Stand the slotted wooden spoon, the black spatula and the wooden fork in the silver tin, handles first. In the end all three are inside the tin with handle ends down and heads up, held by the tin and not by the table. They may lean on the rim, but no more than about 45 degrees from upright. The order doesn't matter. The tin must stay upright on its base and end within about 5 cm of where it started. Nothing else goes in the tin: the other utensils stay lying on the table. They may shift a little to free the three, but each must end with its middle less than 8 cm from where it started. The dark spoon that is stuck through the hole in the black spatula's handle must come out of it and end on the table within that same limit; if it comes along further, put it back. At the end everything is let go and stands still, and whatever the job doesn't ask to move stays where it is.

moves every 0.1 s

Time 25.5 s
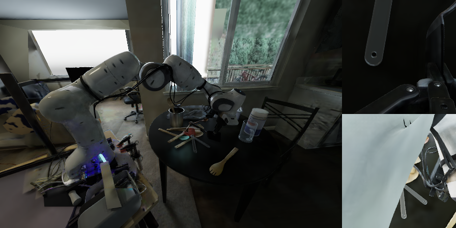C527 R575631413481596522559493580003e479519375

R474487474
R479486479
R486474476
R493464472
R496468477
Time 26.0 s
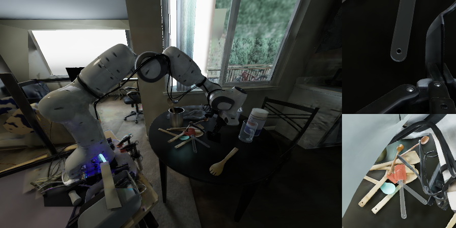C527 R572625406481596522561494579003e477511373

R494476483
R490487490
R489494494
R489496496
R491496496
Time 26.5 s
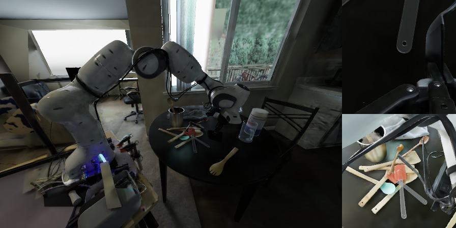C527 R572622403482596522561493579003e476507372

R492495497
R494497498
R496499499
R499502500
R501503500
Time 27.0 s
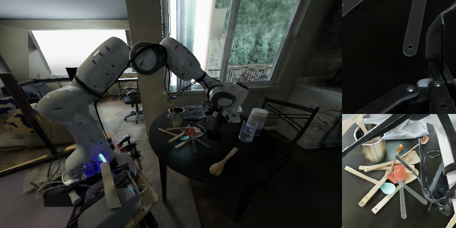C527 R570620402481596521560494580003e475504371

R502503500
R503502500
R503501501
R502500501
R502500501
R502500501
R502500500
R502500500
R502500500
R502500500
R502500500
R502501500
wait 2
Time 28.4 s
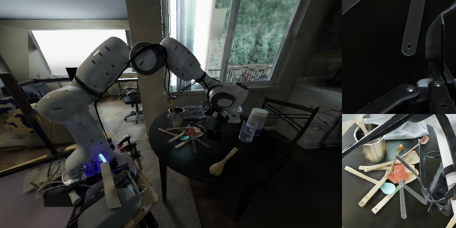C527 R570620403482596522560493580003e474503371

hold
R495479503494501496497
R489456505488501492497
R482434509483502489497
R471419512481504488497
R470437508486504491497
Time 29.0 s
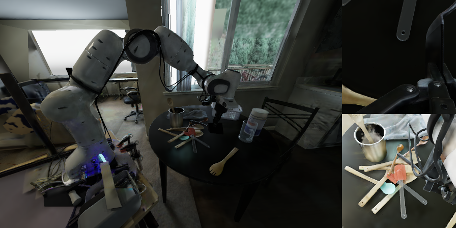C527 R570604407492599508558498581003e467493376

R465439505486505491497
R463442501485505490497
R461437504482505488497
R458430511482505487497
R454428517482505487497
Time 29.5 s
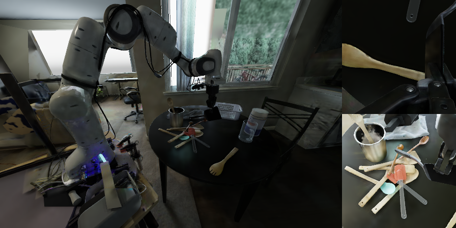C527 R563581412507599486560507580003e451478381

R451428518482506487497
R450431518482506487497
R451434518482506487497
R451438521482506487497
R451440523481505487497
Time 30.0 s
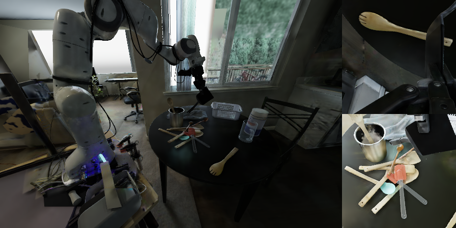C527 R548555423523590462564515575003e436469384

R450447528481505487497
R451451533481505486497
R456463534484505488497
R461472533486505489497
R466480531488504490497
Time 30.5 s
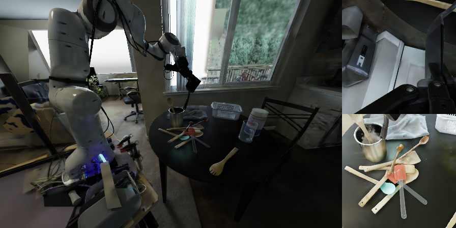C527 R531540437535575444569521570003e427468389

R478488522491504493497
R478491524491504493497
R477492526490504493497
R472490531489504492497
R476492528491503493497
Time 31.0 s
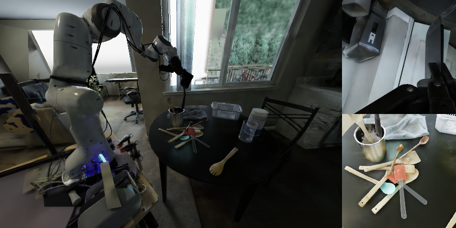C527 R522536446540565435572523566003e425471397

R474493530491503493497
R474493531490503493497
R471493534489504492497
R476495529491503493497
R474497532491503493497
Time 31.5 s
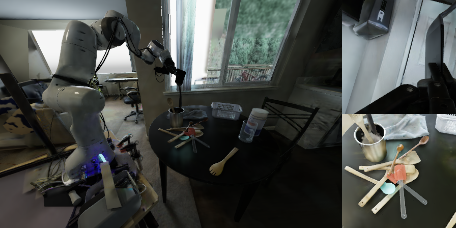C527 R513534457544553428574524563003e423478407

R473497533491503493497
R470496536490503492497
R476497529493503493497
R474501530493503494497
R472504531494503494497
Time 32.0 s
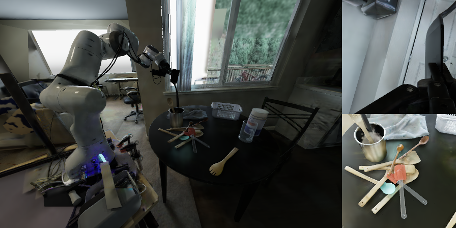C527 R504534468546543422577525559003e421489418

R476503527495503495497
R475510526496502496497
R475516523497502497497
R478527517
R481537511
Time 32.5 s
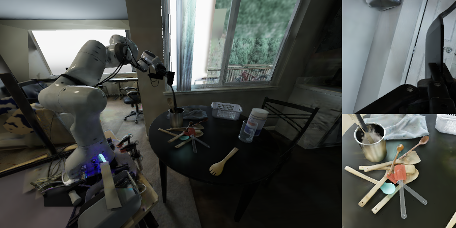C527 R496539475547537420578525558003e419499425

R484545505
R486549501
R488540500
R490541499
R490544498
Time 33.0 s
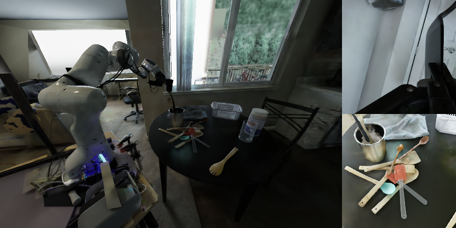C527 R494554476547535419579525556003e419505428

R490537498503500502497
R491540497
R492541497
R493534497
R494533497
